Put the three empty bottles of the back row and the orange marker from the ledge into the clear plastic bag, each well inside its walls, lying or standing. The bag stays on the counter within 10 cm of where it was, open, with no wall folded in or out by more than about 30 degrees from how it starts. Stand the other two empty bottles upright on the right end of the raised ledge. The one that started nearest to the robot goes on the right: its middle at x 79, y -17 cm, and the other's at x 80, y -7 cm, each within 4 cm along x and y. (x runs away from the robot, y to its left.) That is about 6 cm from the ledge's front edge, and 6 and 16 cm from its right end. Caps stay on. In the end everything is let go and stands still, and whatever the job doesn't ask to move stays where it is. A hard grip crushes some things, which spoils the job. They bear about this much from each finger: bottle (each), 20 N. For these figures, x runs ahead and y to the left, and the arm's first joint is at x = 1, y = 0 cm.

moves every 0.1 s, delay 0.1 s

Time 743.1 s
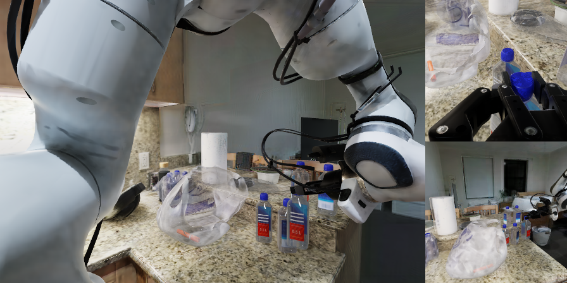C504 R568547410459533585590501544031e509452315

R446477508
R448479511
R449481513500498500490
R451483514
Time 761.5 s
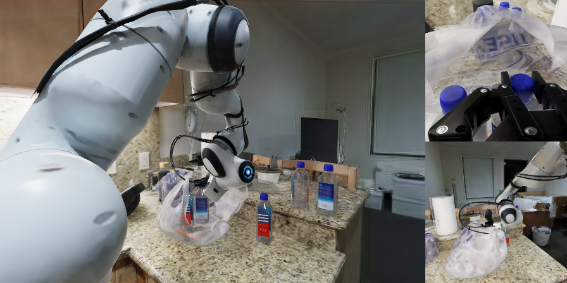C504 R491563481453532582587500549031e496459348

R493505500499496500490
R494502499499496500490
R494502498499496500490
R494502498498496500490
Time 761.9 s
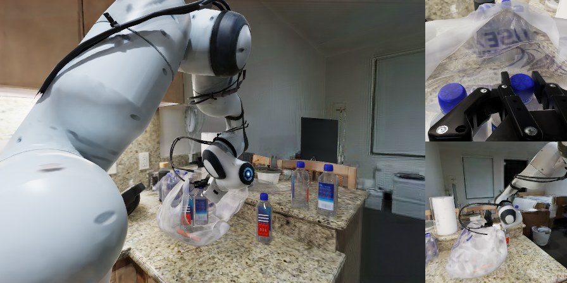C504 R490563481453532582587500550031e496460349

R494502498498496500490
R496501498498497501490
R497501498
hold
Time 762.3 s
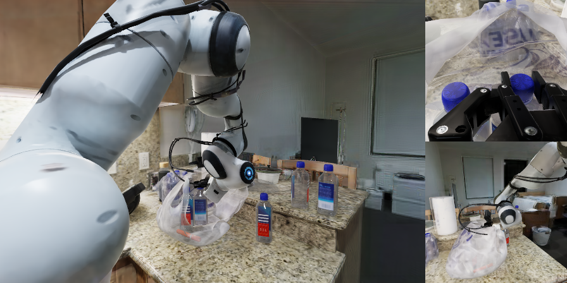C504 R489564481450533580585500553031e496460350

hold
hold
hold
hold
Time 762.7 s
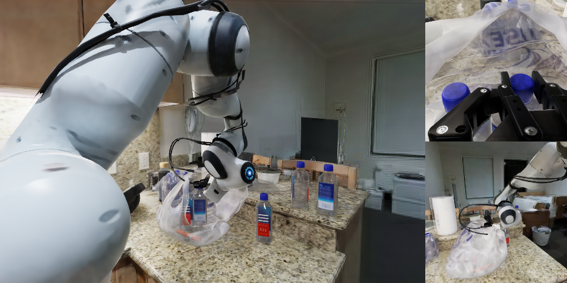C504 R489564481449533580585501553031e496460350

R501500498500501499520
R501500498500501499520
R501499497500501499520
R501499496500501499513
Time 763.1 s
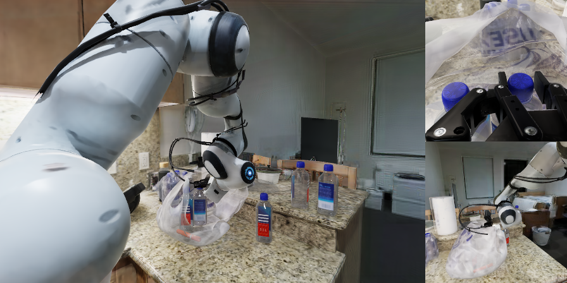C504 R489564481450533580585501553046e496460350

R507492486
R513486476
R518481465501504499500
R520477457501506500500
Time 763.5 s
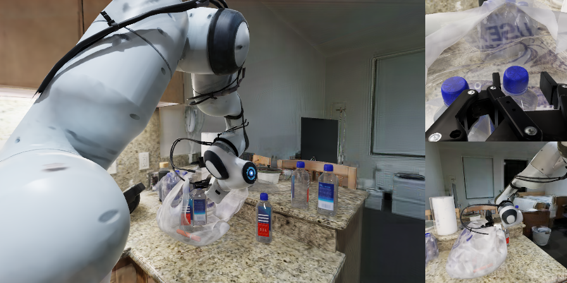C504 R491564479450533580585501552051e495459348

R519478451502511500500
R517480449502516501500
R516483448503518500500
R516486447503518498500
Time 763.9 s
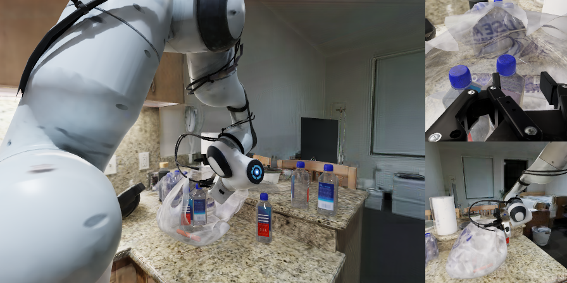C504 R498560468458533585590503543051e492452341

R519487448503517498500
R523487449503515497500
R527487452503512497500
R530488454503510497500
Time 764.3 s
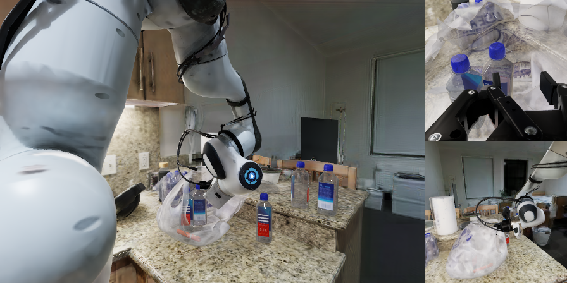C504 R505558453472533590596503528051e485445332

R533489458503507497500
R535490462503504497500
R537492467502501497500
R538494470502498498500
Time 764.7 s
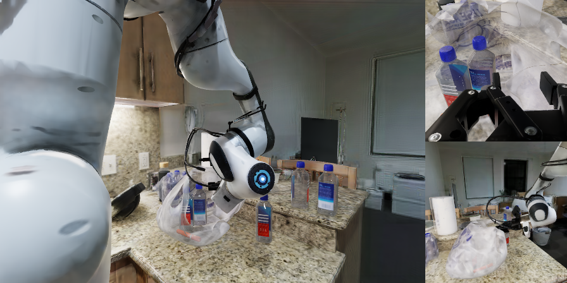C504 R516555442478532592597501523051e483443326

R541496476501497499500
R543498481500496500500
R545499490500495500500
R547502497500495500500
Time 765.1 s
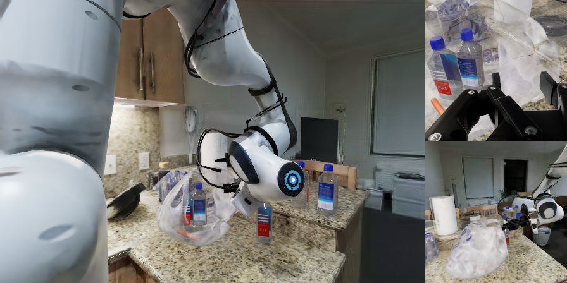C504 R528554435475533591596500526051e486443324

R549505503501494500500
R550508505501493500500
R537508507501495501500
R536508508501495501500
